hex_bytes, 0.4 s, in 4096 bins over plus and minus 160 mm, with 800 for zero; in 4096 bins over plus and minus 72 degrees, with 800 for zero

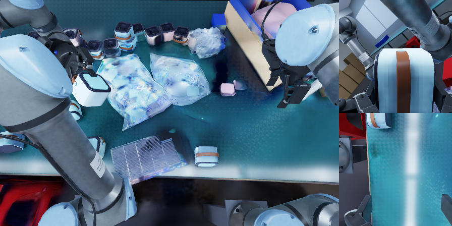R 322 453 283, -1 98 -22, 2 22 98, 88. L -266 453 331, 62 10 -78, -63 66 -41, 71. Camera 766, -1 89 45, 100 1 0

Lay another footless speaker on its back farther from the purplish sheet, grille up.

2AF81E74A7167F88060008037FD8018008008007C9
